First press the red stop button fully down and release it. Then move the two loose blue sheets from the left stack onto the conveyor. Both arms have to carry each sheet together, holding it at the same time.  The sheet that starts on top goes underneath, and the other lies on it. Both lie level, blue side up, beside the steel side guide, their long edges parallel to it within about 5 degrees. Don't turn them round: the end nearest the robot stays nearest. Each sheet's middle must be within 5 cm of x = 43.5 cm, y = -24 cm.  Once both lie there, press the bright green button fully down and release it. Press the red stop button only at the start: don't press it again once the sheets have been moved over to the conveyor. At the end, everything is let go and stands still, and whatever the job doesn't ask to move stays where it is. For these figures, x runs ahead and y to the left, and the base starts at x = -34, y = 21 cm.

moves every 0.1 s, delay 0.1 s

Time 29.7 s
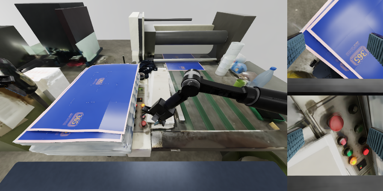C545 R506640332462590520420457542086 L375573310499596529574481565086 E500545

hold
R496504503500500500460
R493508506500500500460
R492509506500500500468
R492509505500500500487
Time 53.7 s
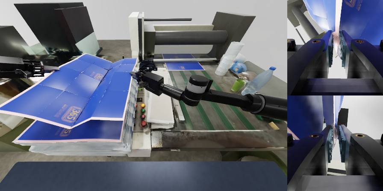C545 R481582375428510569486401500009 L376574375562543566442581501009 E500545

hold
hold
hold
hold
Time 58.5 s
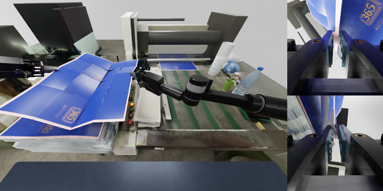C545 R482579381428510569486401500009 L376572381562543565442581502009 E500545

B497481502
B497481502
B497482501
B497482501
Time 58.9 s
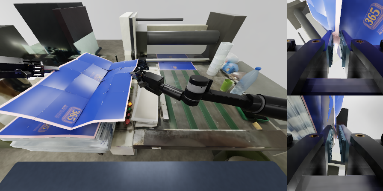C545 R483585377428510568486401500009 L378577376562543566442581501009 E500545

B497482501
B498481501
B498481502
B498481502
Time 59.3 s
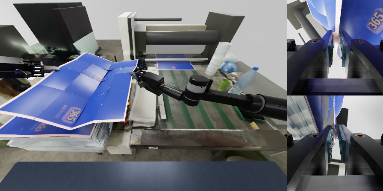C546 R484581376429510570486401500009 L379573376563543565442581502009 E500545

B497481502
B497481502
B497481501
B497481501
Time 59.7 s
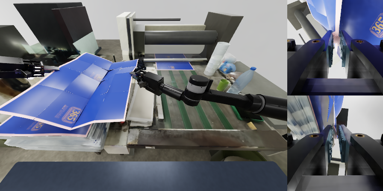C544 R483579377428510569486401500009 L378571376562543566442581501009 E500545

B497481501
B497481501
B498481502
B498481502
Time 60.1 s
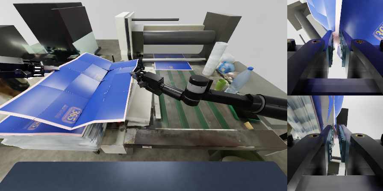C544 R481581378428510569486401500009 L376573377562543566442581501009 E500545

B498482502
B497482501
B497482501
B497481501
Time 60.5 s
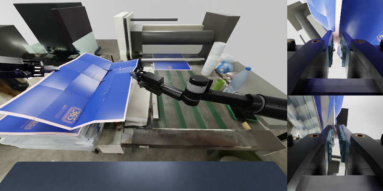C544 R480577377428510569486401500009 L374569376562543565442581501009 E500545

B497481502
B497481502
B497481501
B497481501
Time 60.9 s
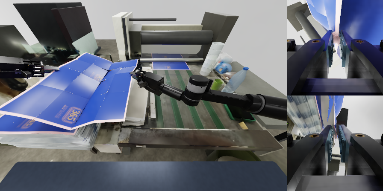C544 R482579376428510569486401500009 L377571375562543566442581501009 E500545

B498481502
B498481502
B498481502
B497481501
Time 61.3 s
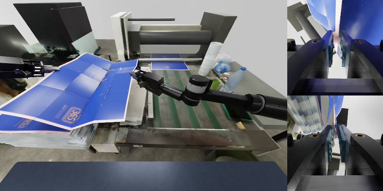C544 R482579377428510569486401500009 L377571377562543565442581501009 E500545

B497481501
B497481501
B497482501
B497482502
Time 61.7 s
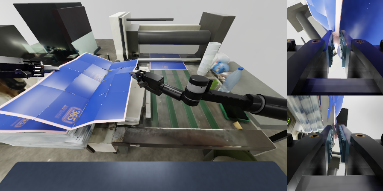C545 R482576375429510569486401500009 L376568376562543565442581502009 E500545

B497482502
B497481501
B498481502
B498481502
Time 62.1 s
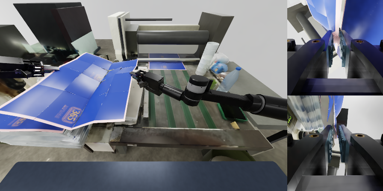C545 R481579372428510569486401500009 L376571372562543565442581501009 E500545

B498481501
B497481502
B497481501
B497481501
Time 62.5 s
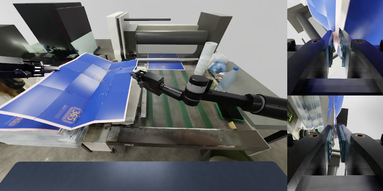C545 R483581376428510569486401500009 L378573376562543565442581501009 E500545

B497481501
B497481502
B497481502
B497482502
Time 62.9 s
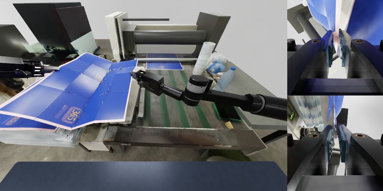C544 R482577377429510570486401500009 L377570378563543565442581502009 E500545

B498482501
B498482501
B498481501
B497481502
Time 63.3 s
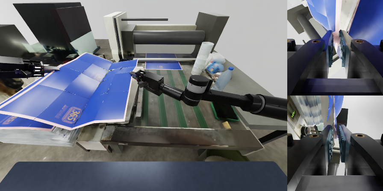C544 R481581379428510569486401500009 L375574379562543565442581502009 E500545

B497481502
B497481501
B497481501
B497481502
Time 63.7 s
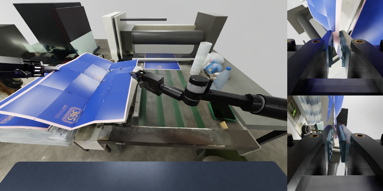C545 R483579375429510569486401500009 L378571376563543565442581502009 E500545

B497481501
B497481501
B498481501
B498481502
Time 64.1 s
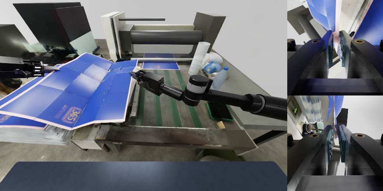C546 R482587373428510568486401500009 L377580372562543566442581501009 E500545

B498482502
B497482502
B497482501
B497481501
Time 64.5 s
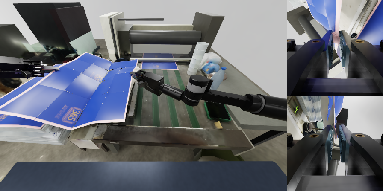C546 R482581376428510568486401500009 L377573375561543566442581501009 E500545

B497481502
B497481502
B497481501
B497481501
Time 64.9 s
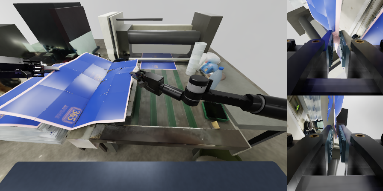C544 R481578376429510569486401500009 L376571376562543565442581502009 E500545

B498481501
B498486501
B499491501
hold
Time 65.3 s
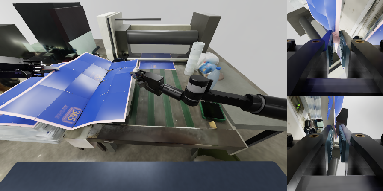C545 R485581375428510569486401500009 L380573375562543565442581502009 E500545

hold
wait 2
R505502502 L506502502
R510504504 L511504504
R513504505 L513505504
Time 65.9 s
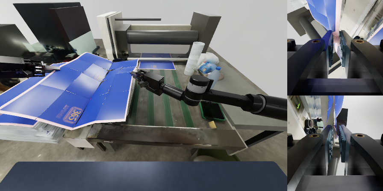C545 R486581375429510569486401500009 L381573375562543565442581502009 E500545

R513504504 L513504504
R513504504500501501493 L512504505500500501492
R513505505 L512505505
R513505505 L513505505
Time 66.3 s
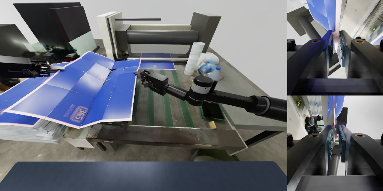C545 R492582377429509570487401500009 L386574377562543566441581502009 E500545

R513505505 L513505504
R513505504 L513505504
R513505504 L512505505
R513505505 L513505505
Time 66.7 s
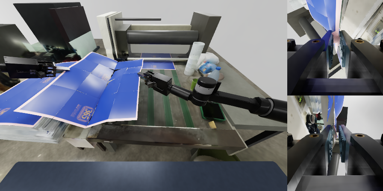C545 R497584379429509570487401500009 L392576379562543566441581502009 E500545

R513505505 L513505505
R513506505 L512505505
R513506505500500499493 L512505504500501500492
R513506504 L512505504
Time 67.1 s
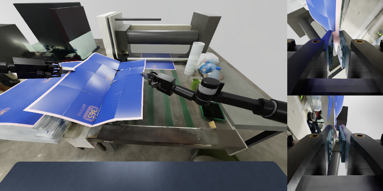C545 R502586381429509570486401500009 L397578381562543565441581502009 E500545

R513505504499500499493 L512506505500500499492
R513506505 L513506505
R513505505499501500493 L513506505500501499492
R513505505 L512506505
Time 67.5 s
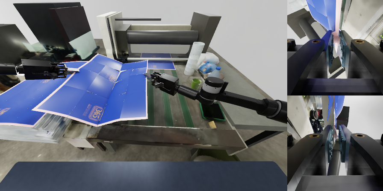C545 R507588383429511570485401500009 L402581383563543565442581502009 E500545

R513506504500500499493 L512506505500500499492
R513506504 L512506505
R513506505500500499493 L512506504500500499492
R512507504 L512506504
